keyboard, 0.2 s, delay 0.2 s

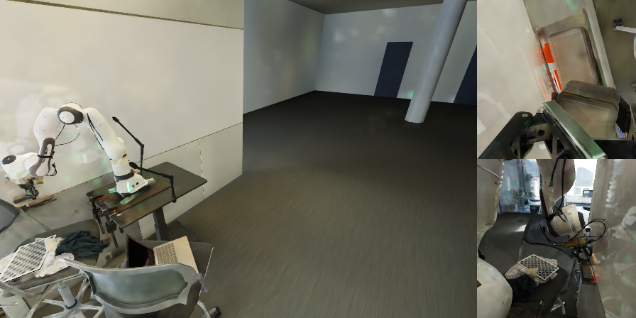R -1389 871 1256, -19 93 30, 50 36 -79, 57. Camera 1074, 0 43 90, 100 0 0

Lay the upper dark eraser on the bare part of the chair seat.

> x40
